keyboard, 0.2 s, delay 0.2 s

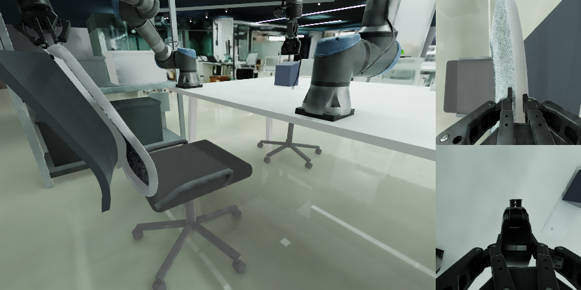R 381 -53 1204, 4 100 -3, 52 0 86, 45. L -461 -16 658, 31 92 -24, -82 14 -55, 16. Camera 192, -1 39 92, 100 2 0

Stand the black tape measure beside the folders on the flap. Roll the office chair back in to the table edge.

R> d51 f1 w19 e5 x40 L> x16
